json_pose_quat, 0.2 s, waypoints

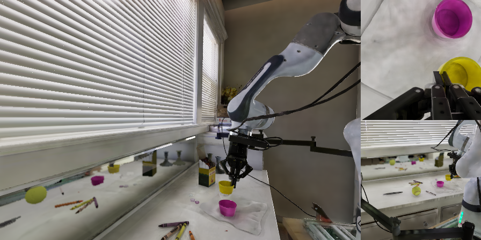R 350 -184 71, 15 33 -93, 98 7 19, 5. Camera 425 517 330, 19 -98 -2, -98 -19 1
{"arm": {"position": [0.350, -0.184, 0.071], "rotation": [0.054, -0.658, -0.730, -0.176], "gripper": 0.005}}

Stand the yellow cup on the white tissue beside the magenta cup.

{"arm": {"position": [0.321, -0.180, 0.051], "rotation": [0.065, -0.647, -0.738, -0.180], "gripper": 0.000}}
